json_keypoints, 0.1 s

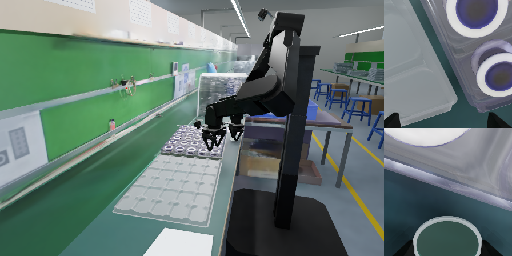R 193 -1 17, 1 1 -100, 39 -92 -1, 45. L 266 302 77, 0 2 -100, -36 -93 -1, 60. Camera 113 1248 472, 25 -92 -31, -97 -26 0
{"right": {"points": [191.6, -2.7, 136.6, 180.3, 28.7, 16.8, 205.7, -31.6, 16.4]}, "left": {"points": [266.2, 300.6, 197.1, 251.9, 265.2, 76.5, 280.5, 339.7, 77.7]}}

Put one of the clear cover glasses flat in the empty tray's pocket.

{"right": {"points": [195.0, -3.9, 135.4, 184.1, 26.2, 15.6, 207.5, -31.3, 15.2]}, "left": {"points": [265.3, 296.5, 200.0, 251.3, 259.7, 79.6, 281.2, 335.1, 80.4]}}
